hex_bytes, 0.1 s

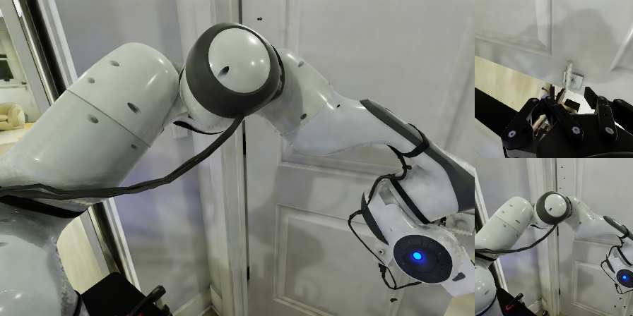R 503 431 450, 68 44 59, 20 -88 43, 58. Camera 738, -1 40 92, 100 3 0

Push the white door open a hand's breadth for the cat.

7F680C849800800800582
